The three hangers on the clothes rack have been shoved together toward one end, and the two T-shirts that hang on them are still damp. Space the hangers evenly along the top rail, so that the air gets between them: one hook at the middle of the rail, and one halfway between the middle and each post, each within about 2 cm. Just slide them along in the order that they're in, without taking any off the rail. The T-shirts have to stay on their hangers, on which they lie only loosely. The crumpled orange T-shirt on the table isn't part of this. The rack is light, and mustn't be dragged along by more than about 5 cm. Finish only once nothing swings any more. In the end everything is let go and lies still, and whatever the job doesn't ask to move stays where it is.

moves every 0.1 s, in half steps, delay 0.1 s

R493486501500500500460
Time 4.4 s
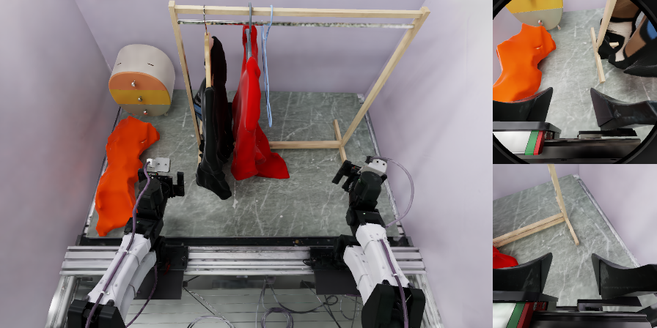C560 R604708369531535589593508465088 L439711365498531595600509499088

R487470504500500500460
R476438507500500500460
R470402513503502500486
R463366517506506500491
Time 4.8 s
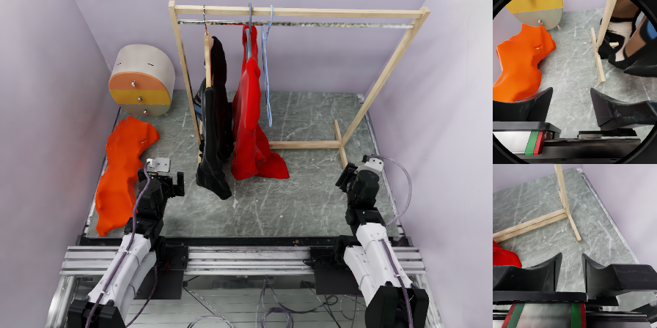C560 R601706369528538588594506468041 L439711365498531595600509499088

R460356514506510500500
R460360508500512500500
R465368504497514500500
R469374503500514497500
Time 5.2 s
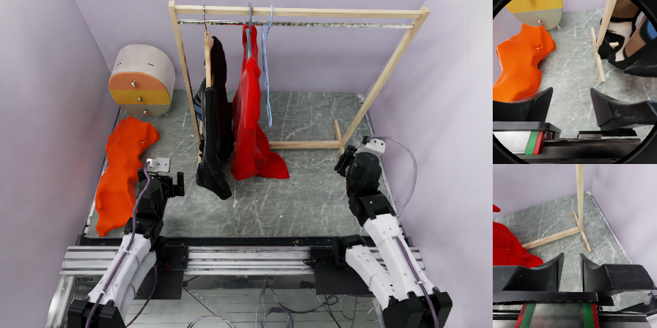C560 R591682373524532592596509472036 L439711365498531595600509499088

R469374500507510496500
R467370501517506494500
R469362503524502493500
R466352506530502493500
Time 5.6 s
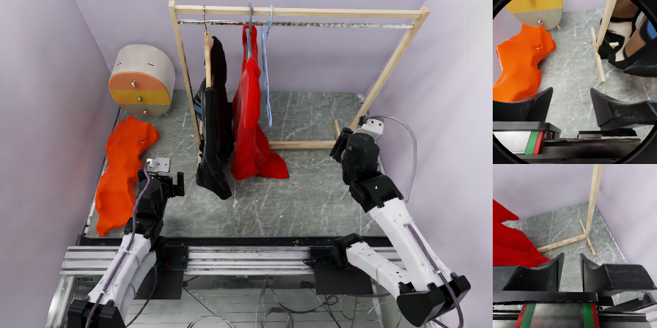C560 R582665375523529593596508474036 L439711365498531595600509499088

R465348510531500492500
R462346510530498490500
R463344511533498490500
R462338513535496490500
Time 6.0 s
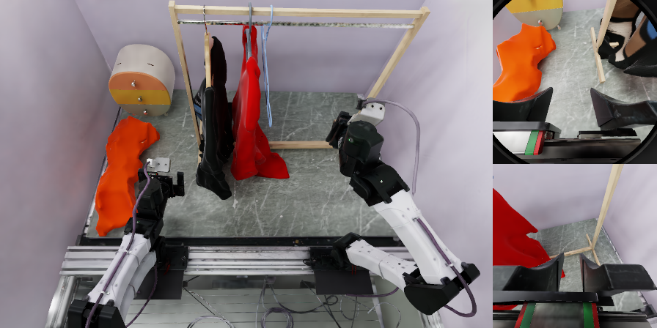C560 R574645377518517597598507480036 L439711365498531595600509499088

R459334513537496492500
R452334514538496493500
R445336515538494493500
R435346517537494494500
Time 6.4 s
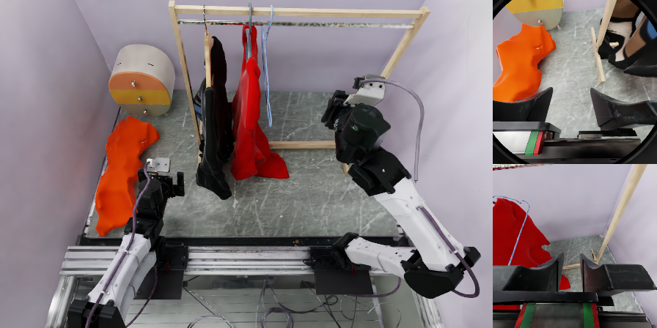C560 R564624380512501599599505488036 L439711365498531595600509499088

R429352520537494494500
R418362523537492494500
R409372525537492494500
R414392521535494496500
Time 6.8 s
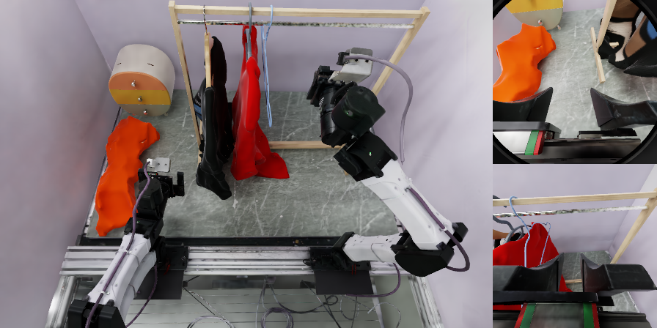C560 R550606385505486599600502495036 L439711365498531595600509499088

R421408520533494499500
R429418514531494500500
R460428506525498503500
R462432501524496504500
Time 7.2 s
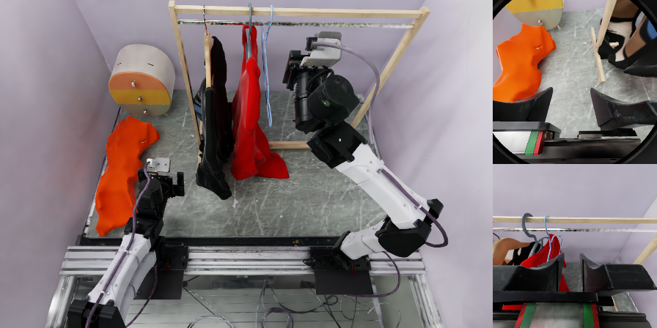C560 R535598390500475597600498500036 L439711365498531595600509499088

R462440501521496504500
R456442501521494504500
R458452503518494501500
R463462503514494500500
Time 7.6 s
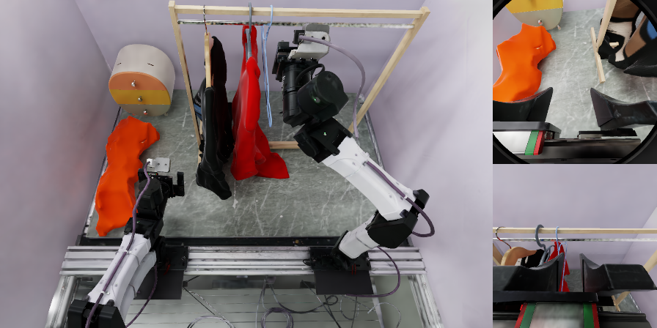C560 R529594392499469595600498500036 L439711365498531595600509499088

R469462500510496501500
R475460497510496504500
R477462494510496504500
R482472496507496501500
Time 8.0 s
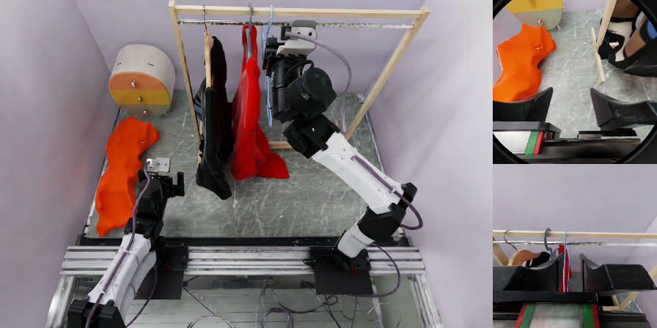C560 R524592394498466594600498501036 L439711365498531595600509499088

R486474494506498503500
R486474494506498503500
R484474496506498503500
R487478496
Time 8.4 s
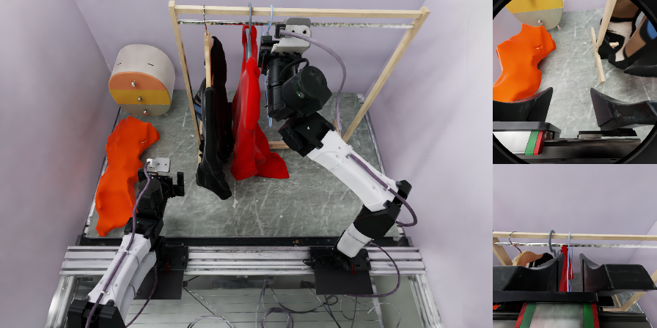C560 R521591394498465594600498502036 L439711365498531595600509499088

R493480496
R497480494
R503478492
R503476492
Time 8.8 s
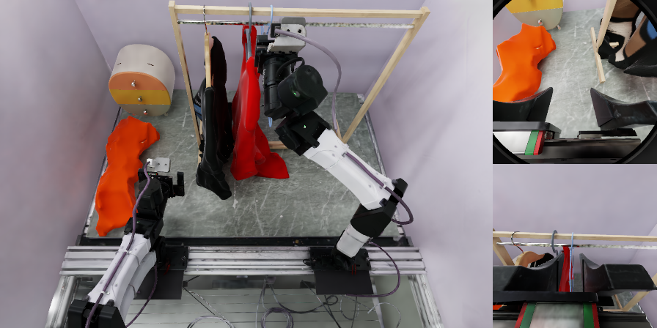C560 R519591395497465594600497502036 L439711365498531595600509499088

R503480492
R501482493
R501490496
R499496499
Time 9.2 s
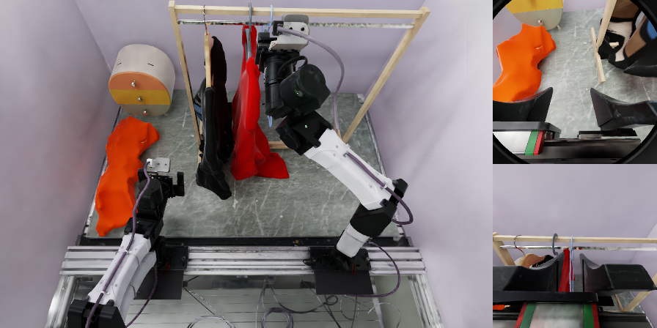C560 R520589394497464593600499502036 L439711365498531595600509499088

hold
hold
hold
hold
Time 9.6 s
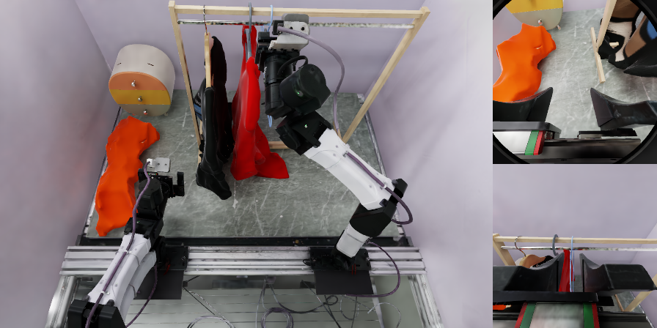C560 R519588394497463593600499502036 L439711365498531595600509499088

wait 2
R499506527
R496512552
R491518574
R487524586
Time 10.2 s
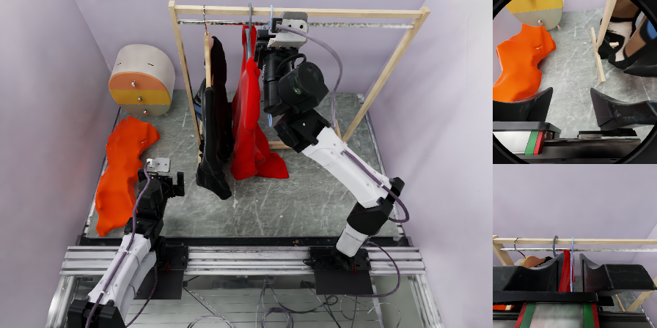C560 R519588396499463593600499501036 L439711365498531595600509499088

R484524572497494497500
R484518552499490499500
R489510531499490499500
R494502517500492500500
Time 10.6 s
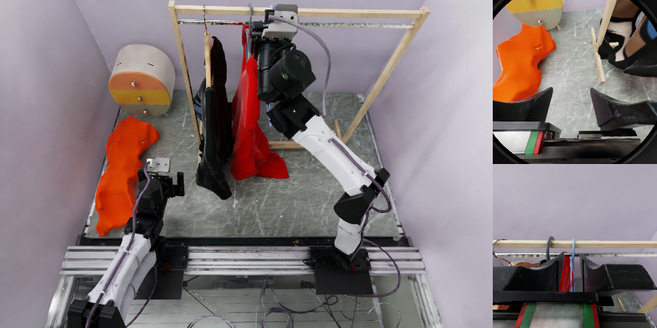C560 R518592407500464593600498500036 L439711365498531595600509499088

R499498510500494500484
R499502507499494499484
R500506506499494499468
R501506504499496499479
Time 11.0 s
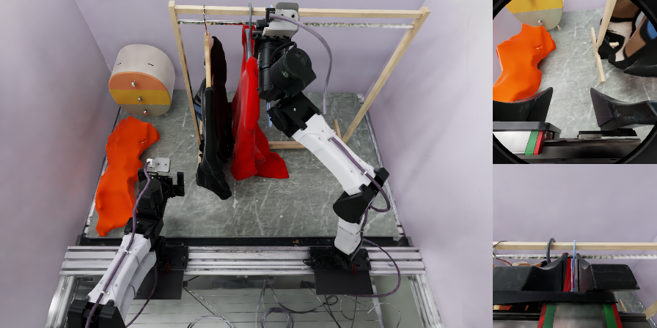C560 R517591408498463593600499501017 L439711365498531595600509499088

R511504503499496499488
R518502501
R544502501
R569500502
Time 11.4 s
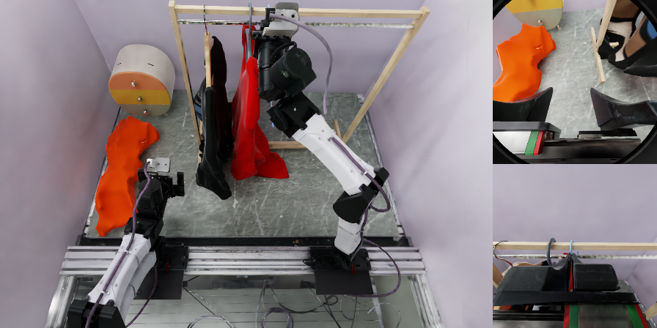C560 R517591408498463593600499502004 L439711365498531595600509499088

R598500502
R613500503
R600502499
R591504497497494500497
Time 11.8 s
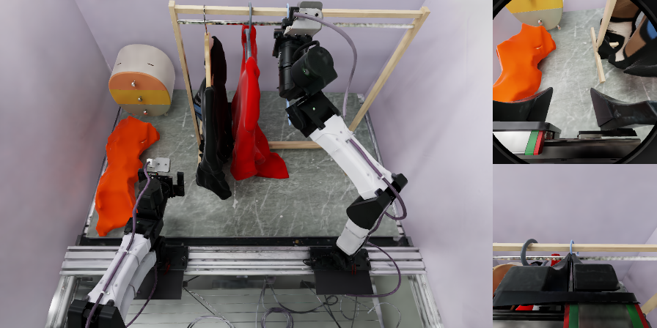C560 R531591409499463593600499500004 L439711365498531595600509499088

R583504496497492500497
R576506494497490500498
R582504494497492500498
R583506493497490500497
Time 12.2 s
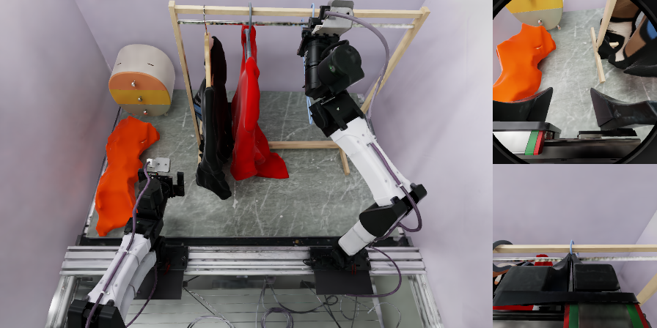C560 R545590410500463593600499499004 L439711365498531595600509499088

R578506493497490500498
R582506492499490501498
R585506492499490501498
R578506493499490501498
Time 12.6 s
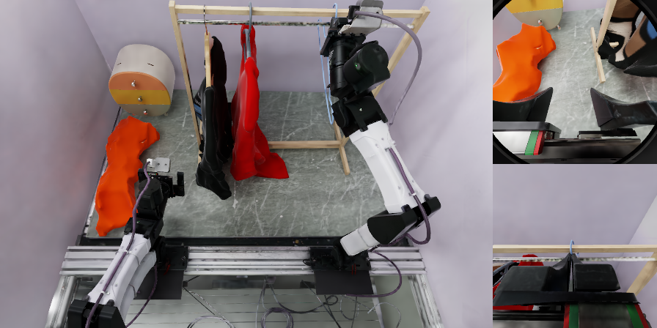C560 R559590411500463593600498499004 L439711365498531595600509499088

R574506492497490503498
R568506492497490503498
R551508492497490503498
R537510492497490503498
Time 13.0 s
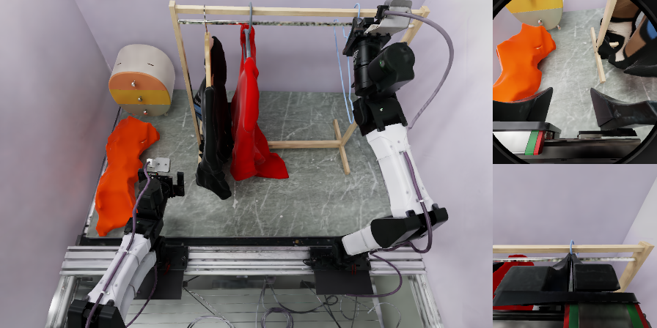C560 R572590411500463593600498499004 L439711365498531595600509499088

R514508489499490501498
R501508487499492501498
R501506487499494501498
R503506489
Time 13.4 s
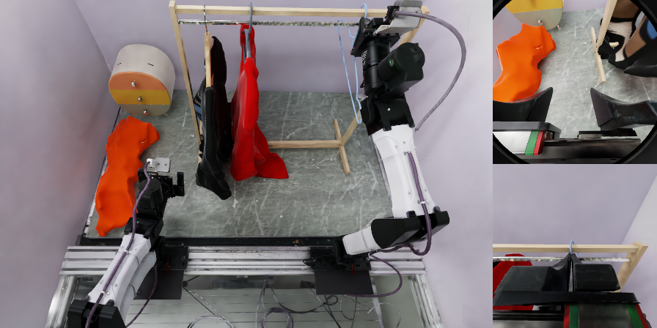C560 R575590412498464593600498502004 L439711365498531595600509499088

R504506484499496504540
R506506480499498504540
R507506467499498504540
R507502456500498503520
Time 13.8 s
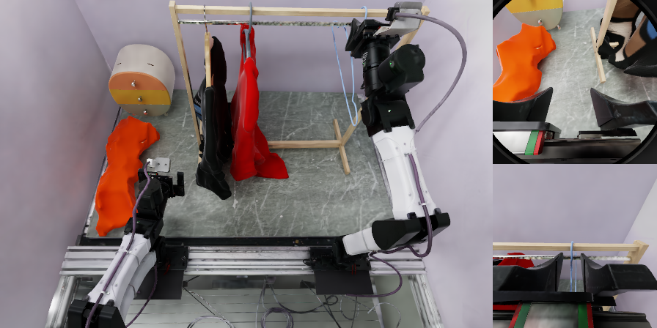C560 R574591411497464593600499503042 L439711365498531595600509499088

R507504442499498501516
R506500432499500501508
R482502428
R462508431
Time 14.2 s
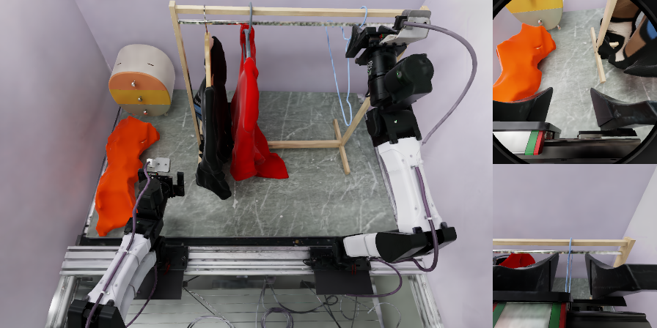C560 R575590403497462593600499503060 L439711365498531595600509499088

R434516456497500500500
R426524483497506500500
R428526504499510499500
R448522513499514499500
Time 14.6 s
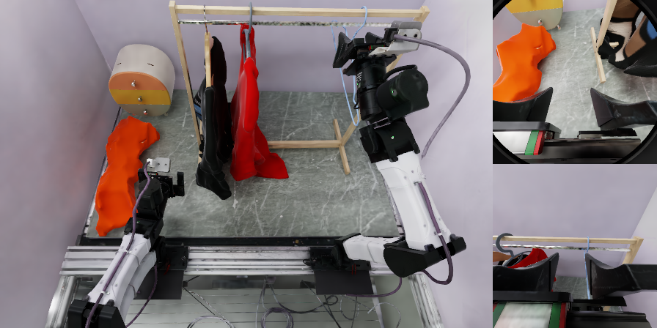C560 R563588393491461591600500510060 L439711365498531595600509499088

R448518515501516499500
R445514513503516500500
R431508507506512500500
R442508507503510500500
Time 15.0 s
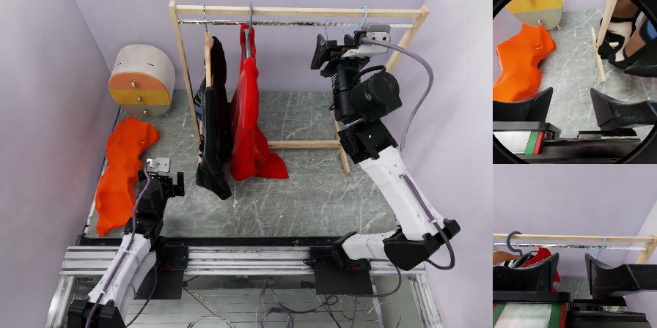C560 R551590394492460591600499508060 L439711365498531595600509499088

R445506507506512500476
R443498503507512501476
R438490497508510503483
R441488497508508503500
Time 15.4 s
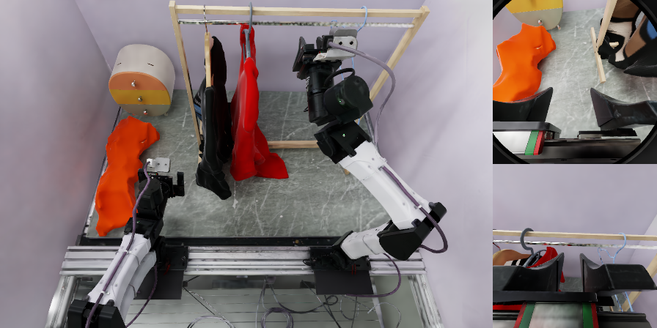C560 R539593394493459591600498507037 L439711365498531595600509499088

R459486499507510504500
R475484497507510504500
R480482494507508504500
R483484494507508504500
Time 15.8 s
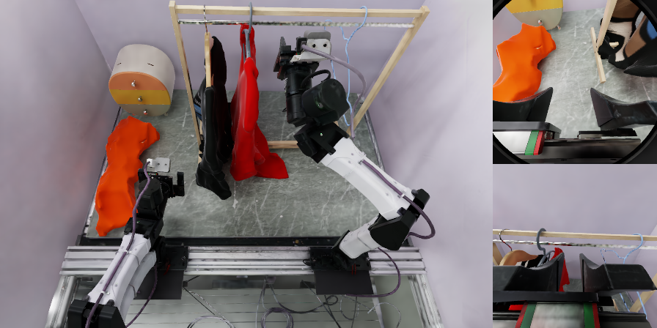C560 R529593394493457590600497506036 L439711365498531595600509499088

R486488497504506504500
R486492500503506503500
R486494500
R486494500
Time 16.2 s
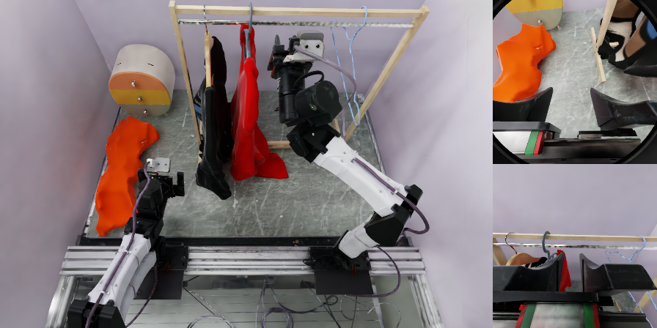C560 R526592394495455589600499505036 L439711365498531595600509499088

R483496500
R487496501
R493498501
hold
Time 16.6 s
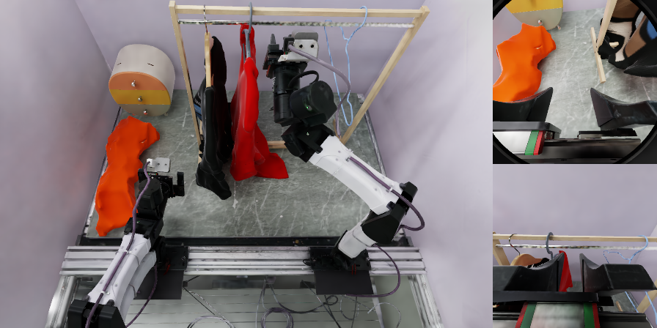C560 R524591394496455589600499504036 L439711365498531595600509499088

hold
hold
hold
hold
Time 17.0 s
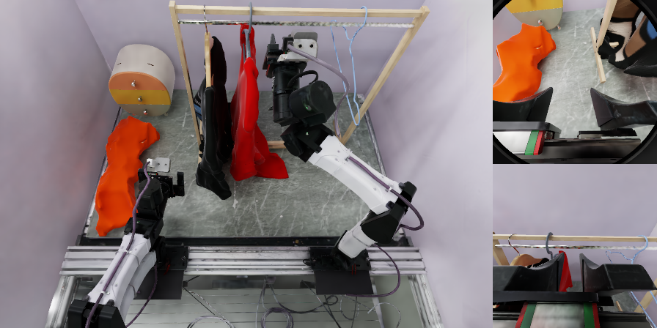C560 R524591394497455589600499503036 L439711365498531595600509499088

hold
hold
hold
hold
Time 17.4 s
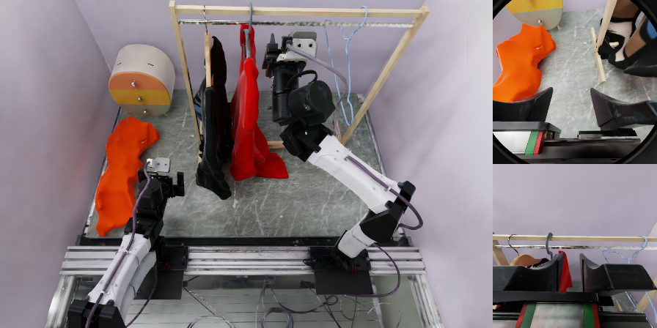C560 R524591394497455589600499503036 L439711365498531595600509499088

hold
hold
hold
hold
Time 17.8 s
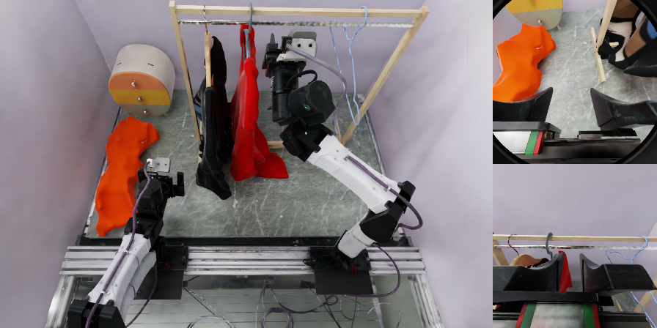C560 R524591394497455589600499503036 L439711365498531595600509499088

hold
hold
hold
hold
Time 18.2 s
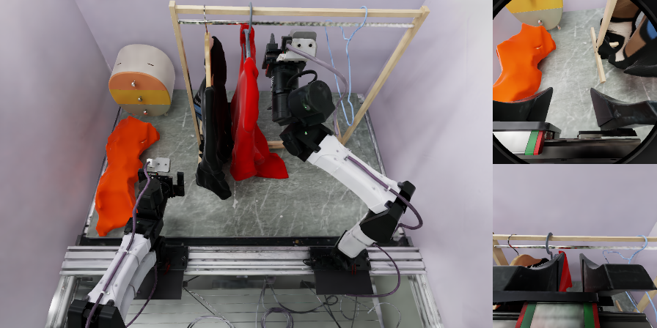C560 R524591394497455589600499503036 L439711365498531595600509499088

hold
hold
hold
hold
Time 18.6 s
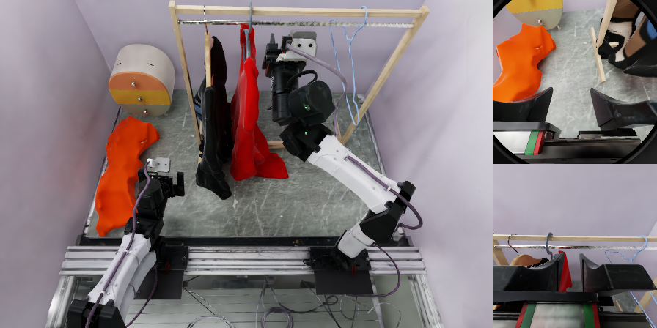C560 R524591394497455589600499503036 L439711365498531595600509499088

hold
hold
hold
hold
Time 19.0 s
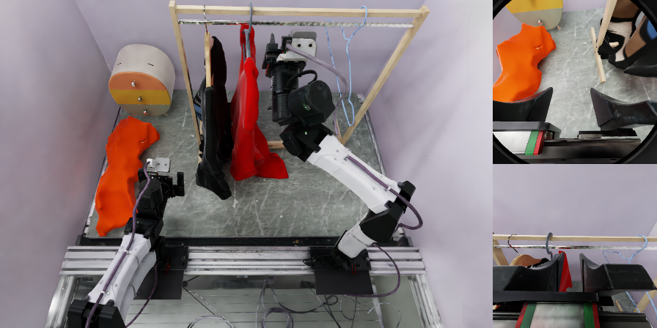C560 R524591394497455589600499503036 L439711365498531595600509499088

hold
hold
hold
hold
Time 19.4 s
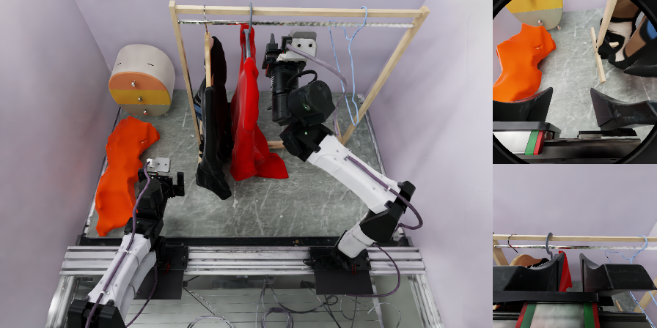C560 R524591394497455589600499503036 L439711365498531595600509499088

hold
hold
hold
hold
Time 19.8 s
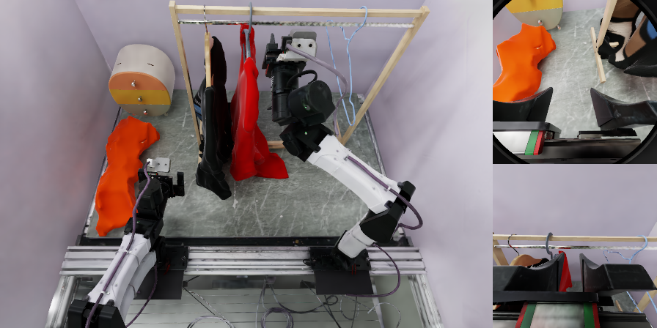C560 R524591394497455589600499503036 L439711365498531595600509499088

hold
hold
hold
hold
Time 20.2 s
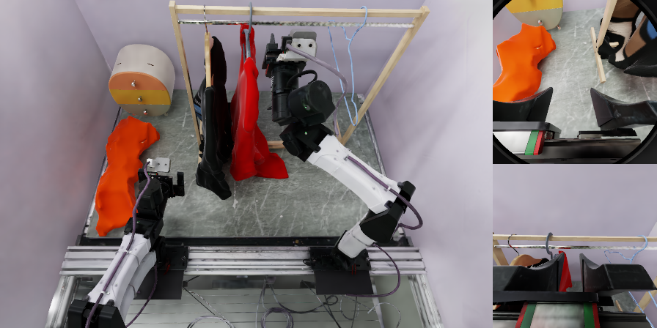C560 R524591394497455589600499503036 L439711365498531595600509499088

hold
hold
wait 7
R476500504 L494484500500500500460
R453500510 L489468500500500500460
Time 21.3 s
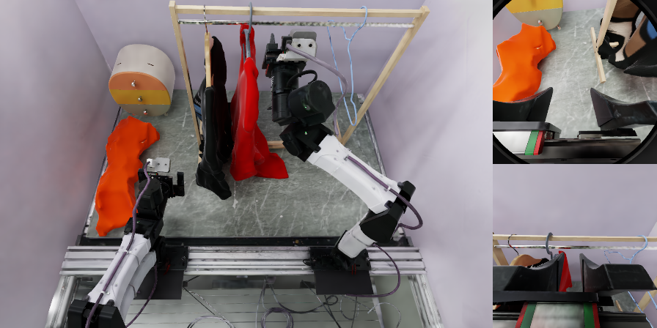C560 R524591394497455589600499503036 L439711365498531595600509499083

R435502514 L482438501500500500460
R428514521 L477406506503500500487
R443520520499504496500 L484402507504504501491
R458514523 L490406504501506501500
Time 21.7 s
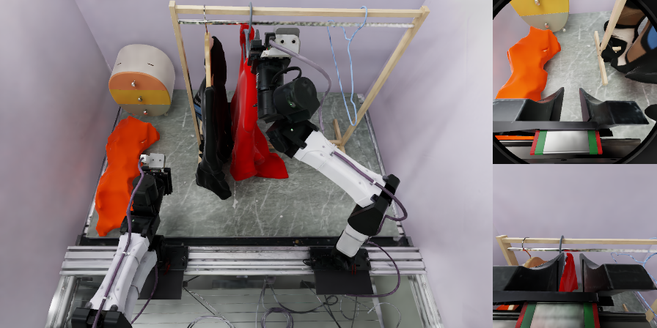C560 R514590395495454589600500505036 L436703365495531595600509502037

R470506521 L493416501499508501500
R475496525 L492410503496506501500
R479500521 L494424503496506501500
R483508528 L499424504496506501500
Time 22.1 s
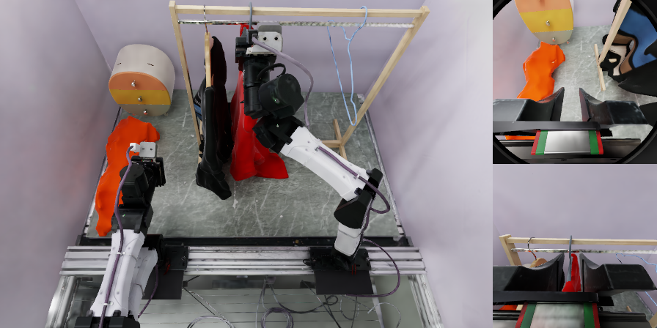C560 R508590398496453588600500505036 L433690366496530595600509502037

R489514537496502496500 L500424503496506501500
R493514544496502496500 L499410504
R493516541496502496500 L499418504
R494520540496502496500 L500418506504504501500
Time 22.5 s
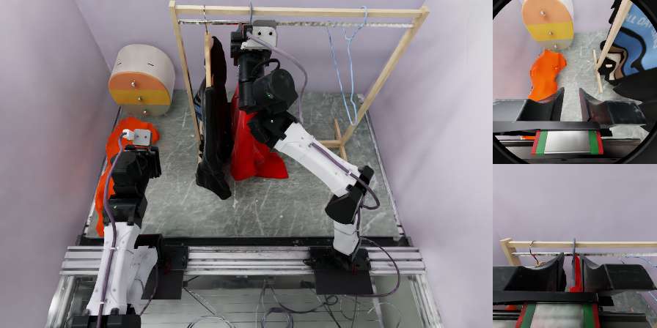C560 R506589401497453588600501504036 L433678367497531595600509500037

R490520535496500493500 L501420504508502500500
R490518533497498494500 L501408507513502499500
R491514528497498494500 L501414507513502499500
R493514524 L504410507516502499500
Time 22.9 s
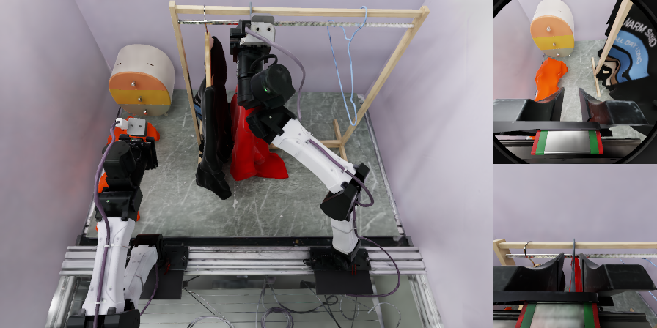C560 R506590404498453588600501503036 L433667368497527596600509500037

R493514521 L507408510514502497500
R491514520 L508400511517502497500
R493514518 L507410510516500496500
R493514518499498496484 L508410508516500496500
